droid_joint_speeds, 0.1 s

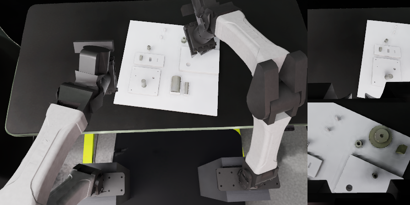R joints 17 122 102 -50 0 1, 434 -121 78, 34 10 -94, 27 -96 0, 33. L joints -17 66 53 -34 -12 -11, 295 188 160, 70 1 -71, -1 -100 -2, 25. Camera -8 54 786, 35 -1 -94, -4 -100 0

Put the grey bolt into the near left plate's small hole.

[-0.10, 0.03, 0.01, 0.02, -0.02, -0.03, 0.56, 0.00, 0.00, 0.00, 0.00, 0.00, 0.00, 0.66]
